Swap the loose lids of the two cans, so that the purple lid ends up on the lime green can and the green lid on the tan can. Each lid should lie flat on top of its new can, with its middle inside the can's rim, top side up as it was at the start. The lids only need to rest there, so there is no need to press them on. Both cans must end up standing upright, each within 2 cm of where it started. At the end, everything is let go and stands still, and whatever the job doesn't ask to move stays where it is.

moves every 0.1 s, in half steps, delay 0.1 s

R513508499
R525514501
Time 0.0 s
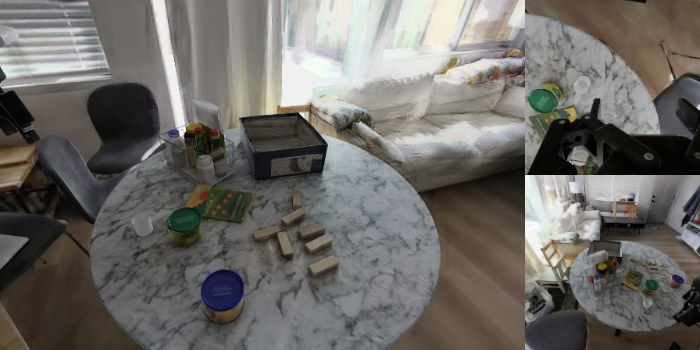C535 R377568373508600505412504547089e345475256

R562536501500502500500
R598554501499504502500
R635576501499508502500
R654590500497510503500
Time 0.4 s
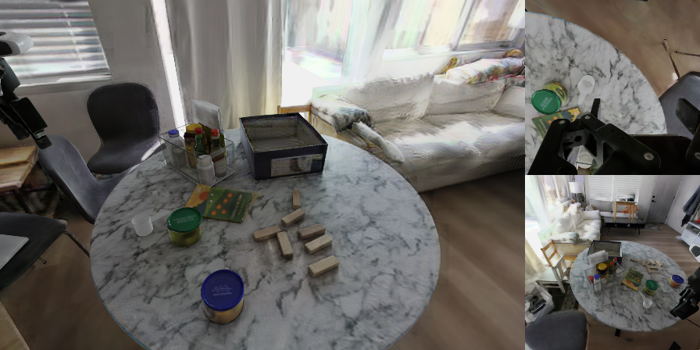C535 R387573373507600505414504550089e348473261

R663598503496512505500
R663600505496512505500
R662598507496514505500
R663594511495514505500
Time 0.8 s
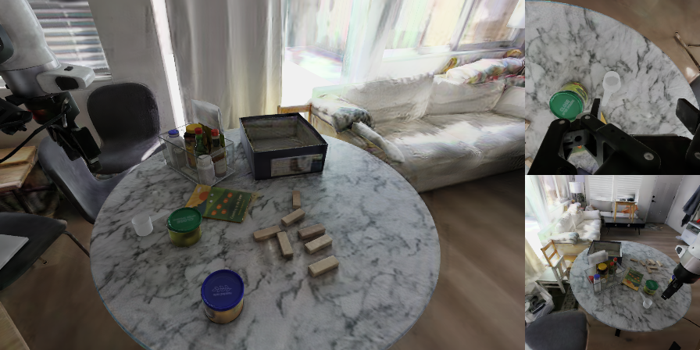C535 R410587372505600504418502557089e357470275

R666594516495514505500
R668594516495512505500
R659598518496512505500
R649600515496510505500
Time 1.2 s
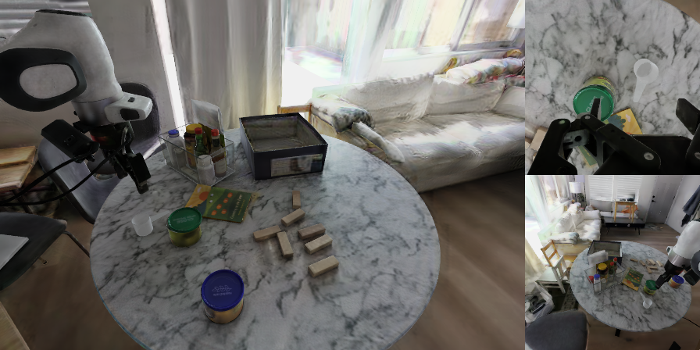C535 R432601372502600501423501564089e371472290

R616596516497506503500
R587592516
R552572515
R530554513
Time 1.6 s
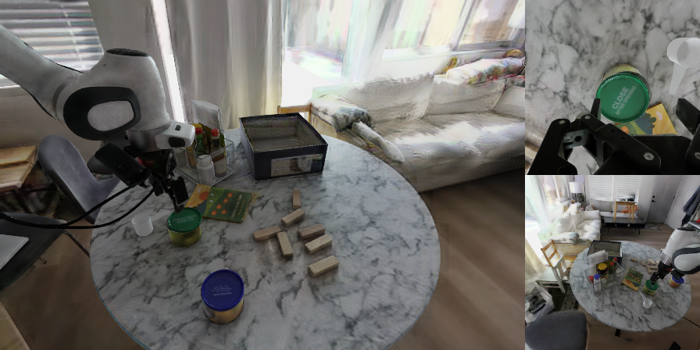C535 R446615373500600499426500567089e383476302

R518528509
R515508506
R513498506
R512494503
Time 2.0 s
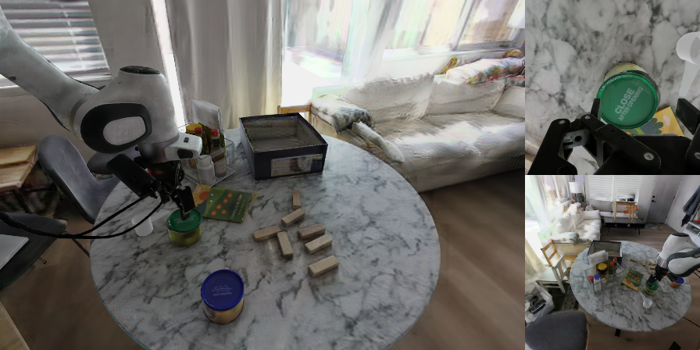C535 R447619374500600499426500567089e387479306

R512494503
R510496501
R510496501
R507498498
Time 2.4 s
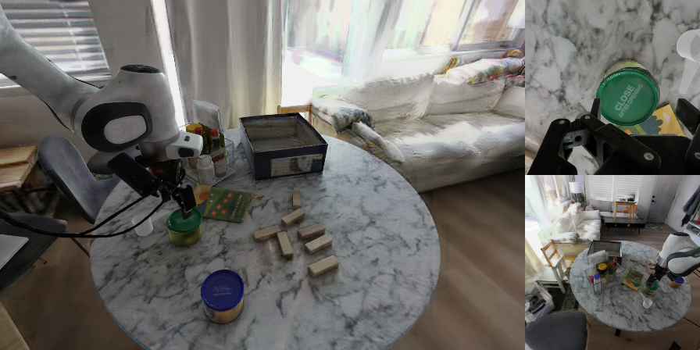C535 R448618374500600500425500566089e387479306

R504498499
hold
hold
hold
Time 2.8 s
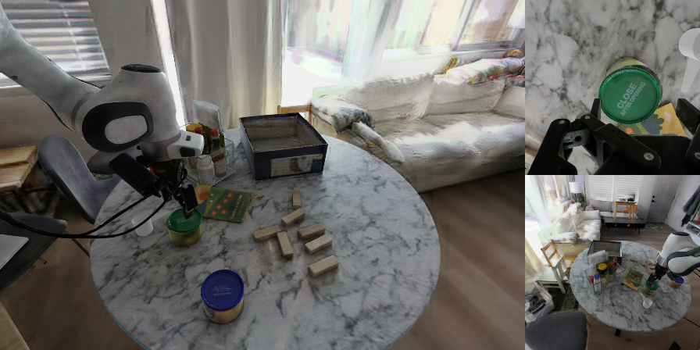C535 R448618374500600500425500566089e387479306

hold
R504500499
R509500498
R513500499
R515500500
R510502501
R506504500
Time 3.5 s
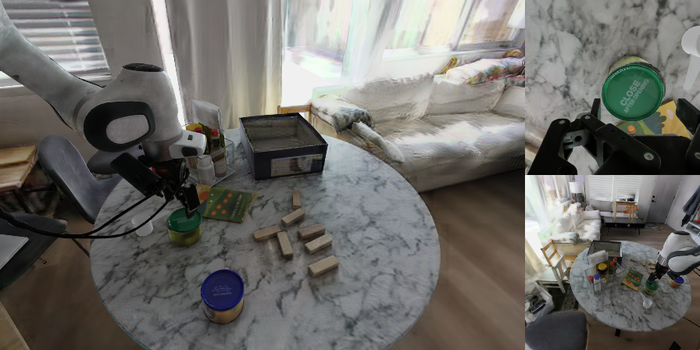C535 R450618374501600500425500566089e387479306

R502504501
R500504500
R500504500
hold
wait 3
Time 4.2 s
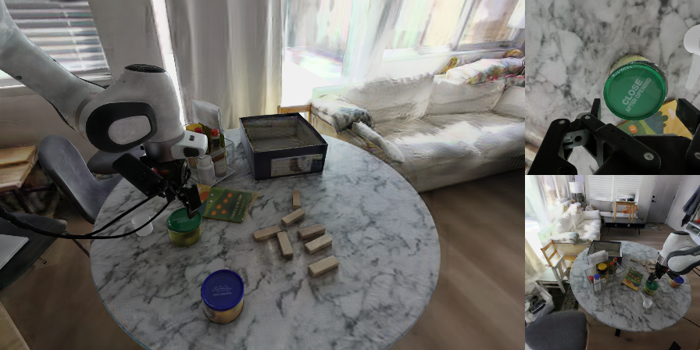C535 R451618374501600500425500566089e388479306

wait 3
R498510501
R499522504
R501534504
R500542506
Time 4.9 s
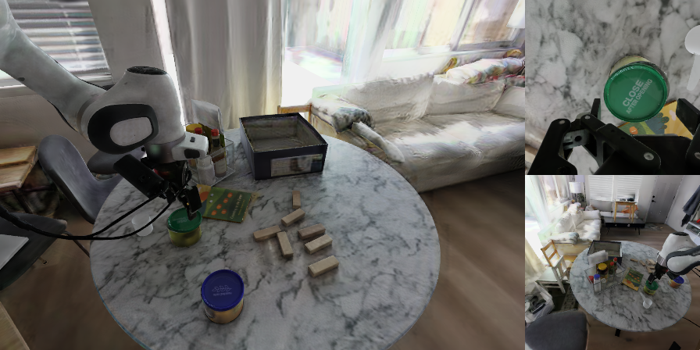C535 R451620374500600500425500566089e389480307

R502538507
R504530507
R504518509
R504508509
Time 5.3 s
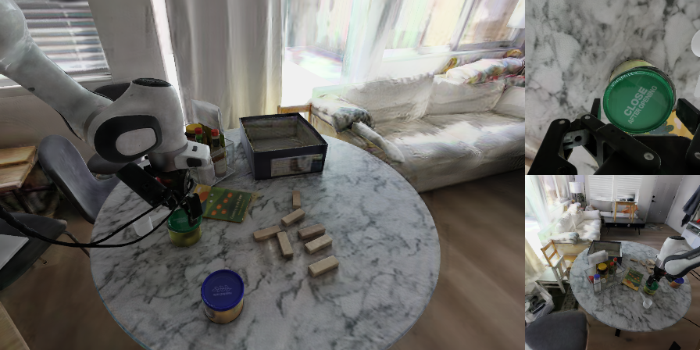C535 R450625373499600499425500566089e391482309

R504502507
R502500507
R502500507
R501500504
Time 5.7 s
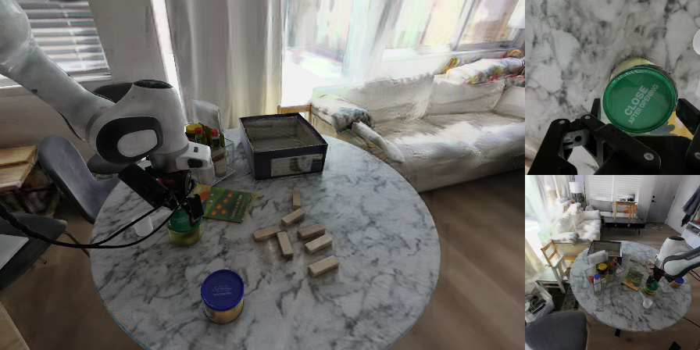C535 R451625374500600499425500566089e391482310

hold
R498502501
R496502499
R496502499
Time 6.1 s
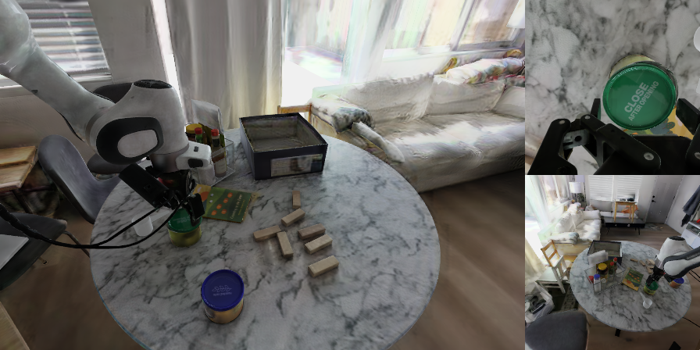C535 R451625374500600500425500566089e391482310

R496500499
R496500499
R496500499
R496500499
R496498499
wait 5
R498506499
R498514499
R498518499
R500520500
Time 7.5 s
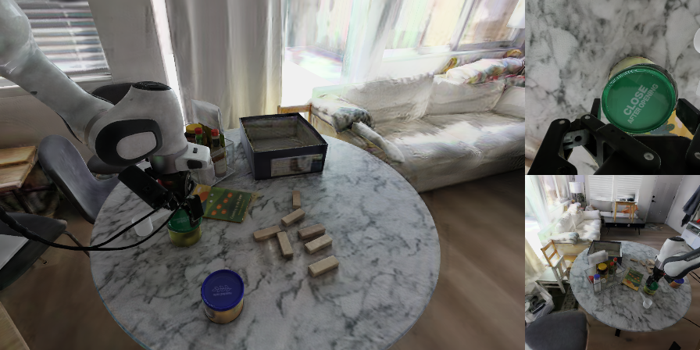C535 R451626374500600500425500566089e392482310

R501516502
R503514503
R503510503
R503510503
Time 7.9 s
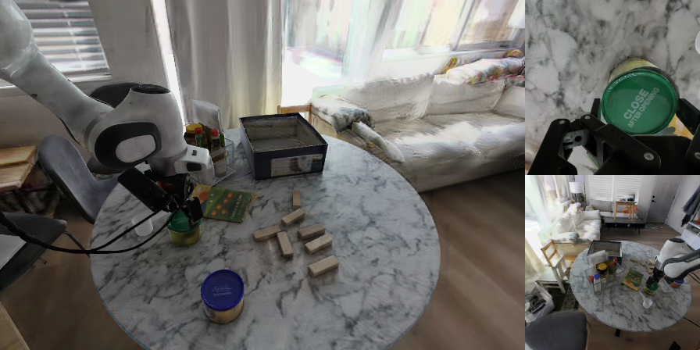C535 R450627374501600500425500566089e392483311

R503508503
R503508503
R503508503
R503506503
R503504503
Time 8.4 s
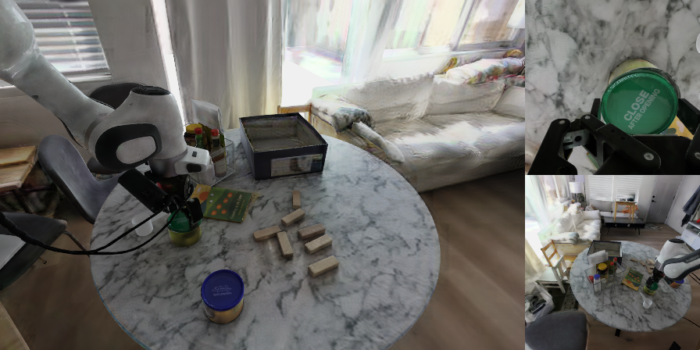C535 R450628374500600500425500566089e392483311

R505500505
R505498505
R503498503
hold
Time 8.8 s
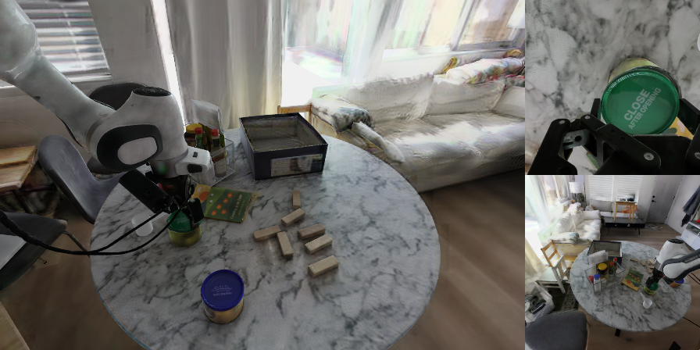C535 R451628374501600500425500566089e393483311

hold
hold
hold
R498500499499502502478
R498500499499502502478
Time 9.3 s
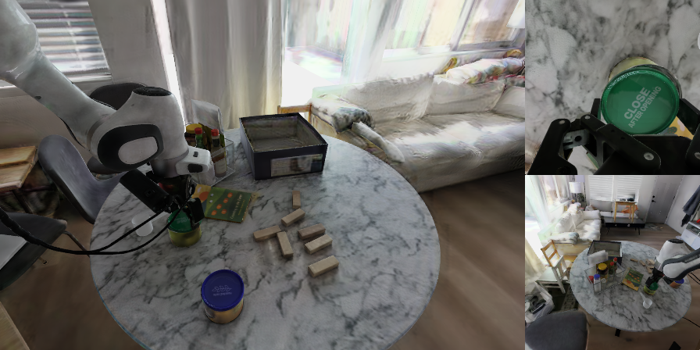C535 R451628375501600500425500566086e393483311

R499500498499500502481
R499500498498500501484
R499488498498500501484
R499474498498500499484
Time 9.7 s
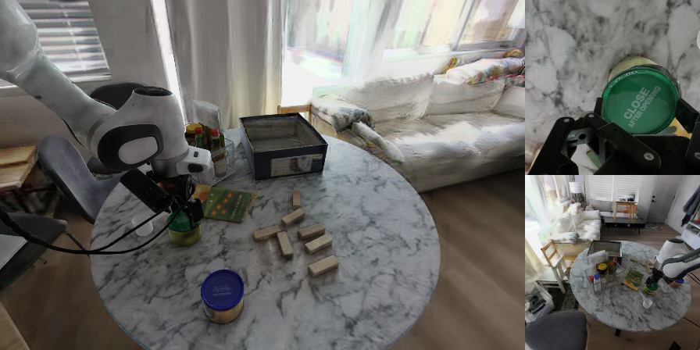C535 R451628375500600500425500567083e392483311

R496448478500502500490
R491422458500504500490
R481422407500510500490
R470432363501514498490
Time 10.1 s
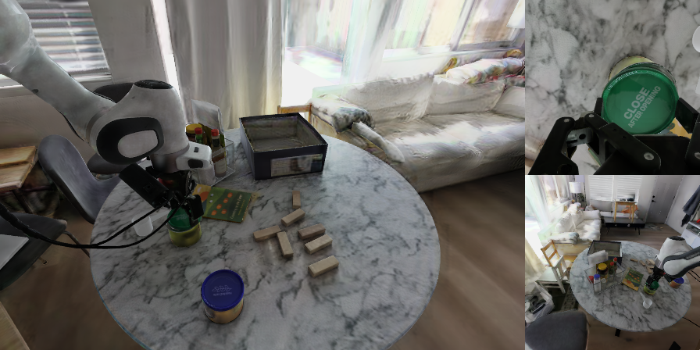C535 R451623373499600500426500568083e390481307

R460468333501516498490
R453498322501516498490
R459544359503516497490
R467582397503514497490
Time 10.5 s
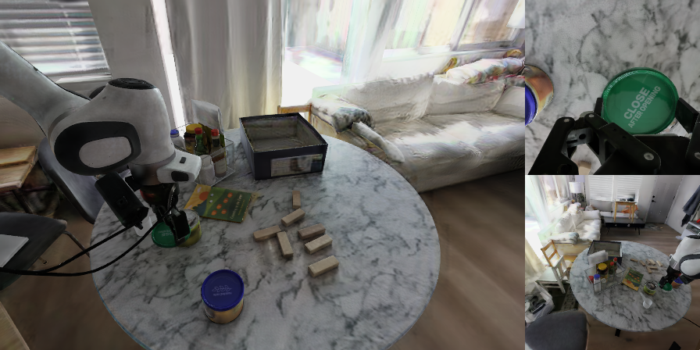C535 R447621350498600498433500574083e385476299

R477600442503512497490
R489606472503508497490
R499590487503506497490
R505574495
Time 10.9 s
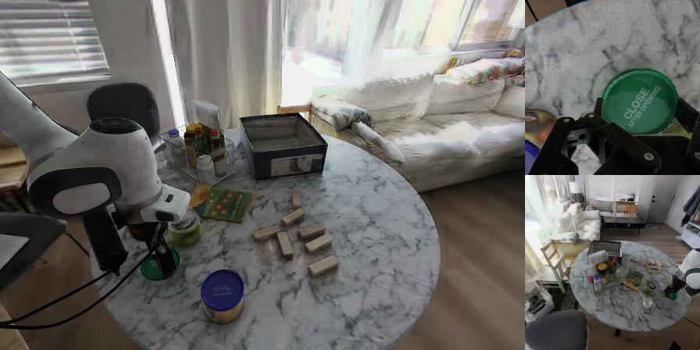C535 R444634343498600499437500578083e388478301

R506550500
R509532505
R511516505
R511506505504498495490
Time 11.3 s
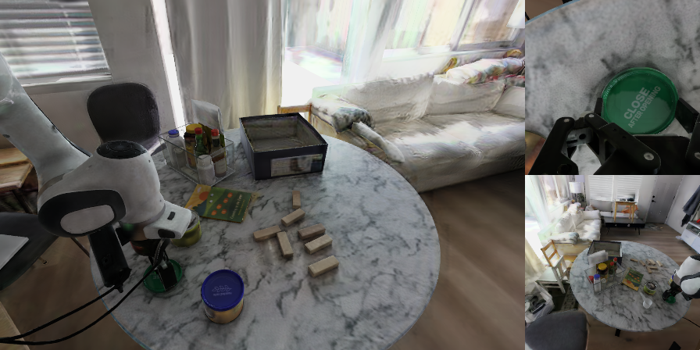C535 R443642342498600499438500579083e394482306

R512500503504498495490
R510498503
R508498502
R508498502
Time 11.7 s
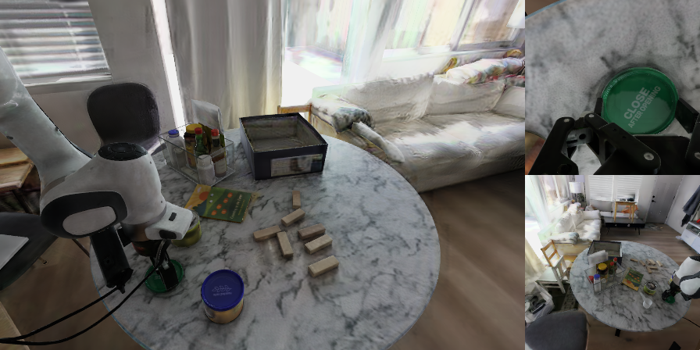C535 R444643343499600499438500579083e395482307

R504500499
hold
hold
R497500497
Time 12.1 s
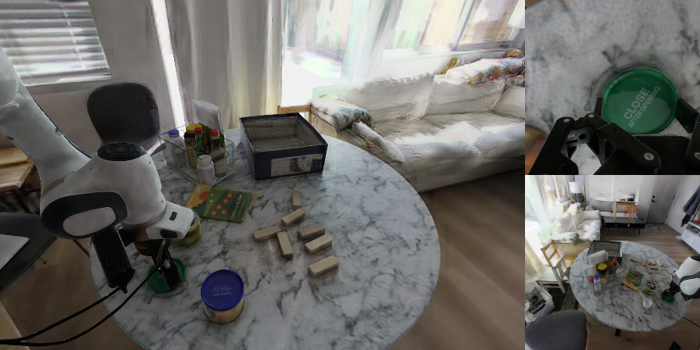C535 R445643343500600500438500578083e395483307

R497498497
R496498499
hold
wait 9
R500498500500500500514
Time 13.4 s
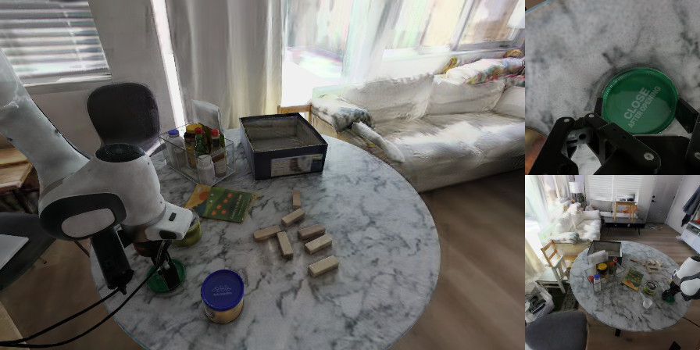C535 R445643343500600500438500578083e395483307

R499498498500500500506
R499500498500500500506
hold
hold
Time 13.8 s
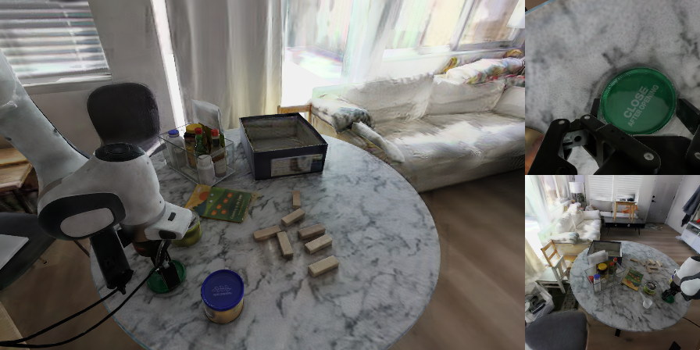C535 R444642343500600500438500578089e395482306

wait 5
R502500501
hold
R502488501
R500476500
R500442500499504502500
R499412498498506501500
R507378490497514503500
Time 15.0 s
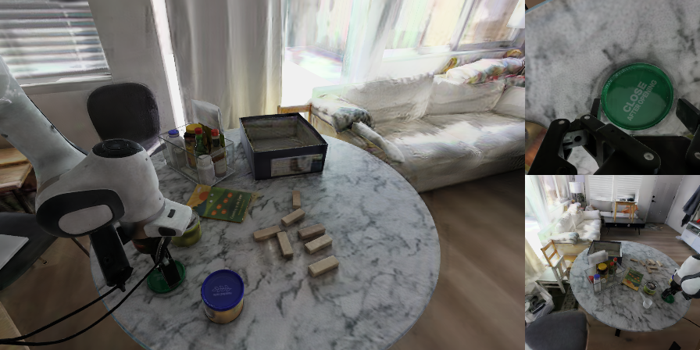C535 R445639343501600501438500578089e392481304

R518358482498520501500
R552376465498526501500
R581402448498528501500
R612444434495528503500
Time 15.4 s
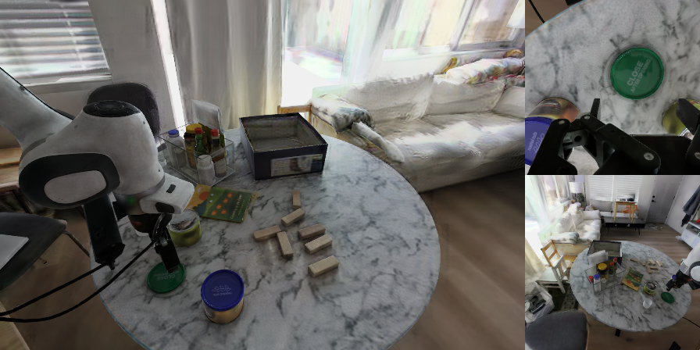C535 R450622341501600502445499583089e383474294

R635478428495528503500
R637502433493526504500
R633516442494522507500
R612528457494514507500
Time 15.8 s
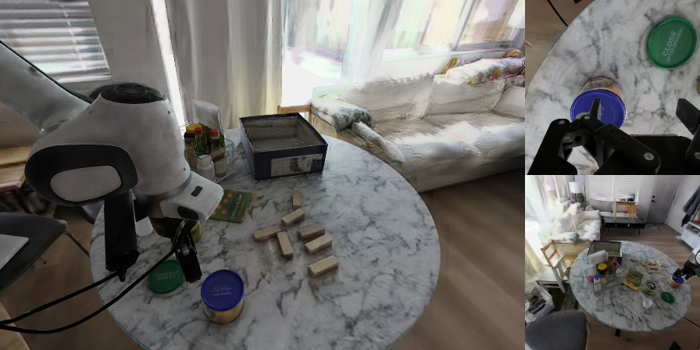C535 R470614329503600502459499591089e386474291

R596536471496508507500
R564540487496504507500
R540542497496502507500
R522532502496500505500
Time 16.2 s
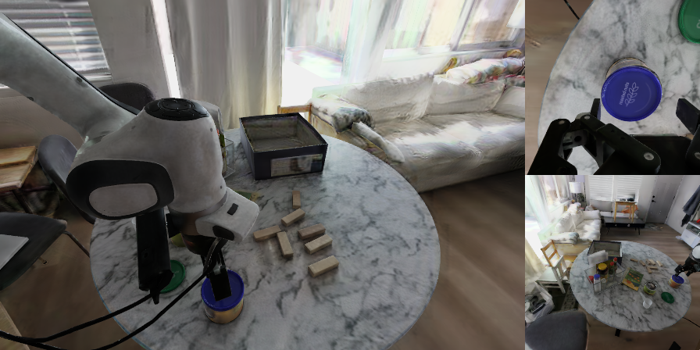C535 R481618325502600501463500593089e393478294

R513522506
R511512505
R510508507
R510508507
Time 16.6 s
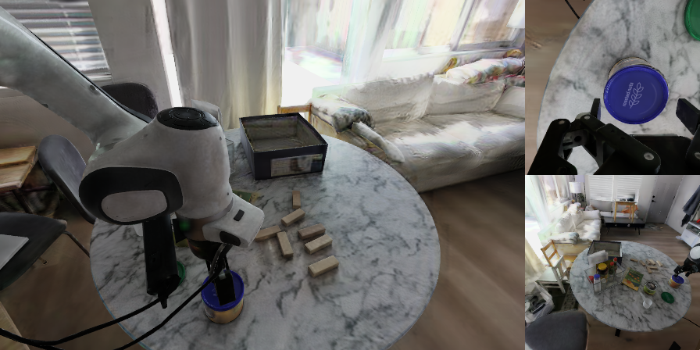C535 R481620325502600500462501593089e395479296

R510508507
R509508505
R505508504
R501506502
